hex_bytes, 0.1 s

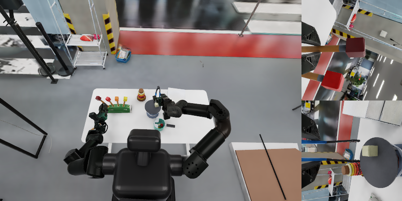R 82 1049 749, -22 59 77, -96 -1 -27, 41. L -395 1219 765, -5 10 99, 91 -40 9, 14. Camera 1339, 2 83 55, 100 -2 0

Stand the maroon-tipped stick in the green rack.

8008008008008008009497DA802802800800800FFF
